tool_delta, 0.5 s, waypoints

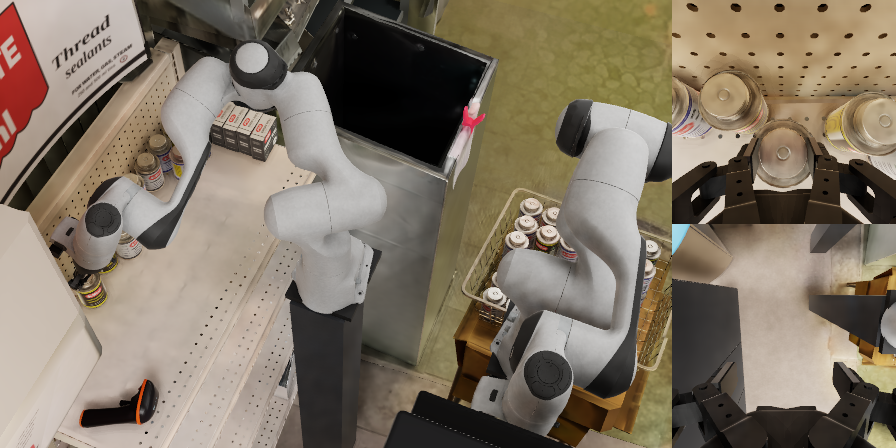R 306 1452 503, 0 100 2, 39 -1 92, 85. L -578 1658 977, -37 92 15, 38 0 92, 40. Camera 1762, 0 83 56, 100 0 0

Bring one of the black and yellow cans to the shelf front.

L354483409481501542485
